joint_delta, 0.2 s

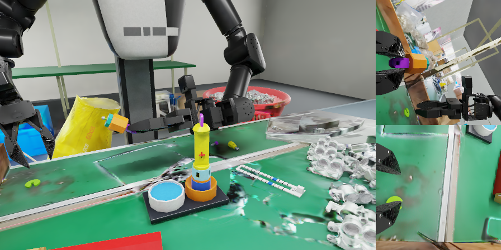R joints 60 -29 -30 -136 -35 51 17, 167 -358 67, 41 22 -89, 17 -97 -16, 48. L joints -24 27 -72 -66 2 -51 -10, 286 -125 161, 11 -99 5, -89 -12 -44, 18. Camera 835 -222 366, -85 39 -34, 42 91 -2

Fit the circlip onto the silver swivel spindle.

R489502506498503521476501 L500500500500500500500484
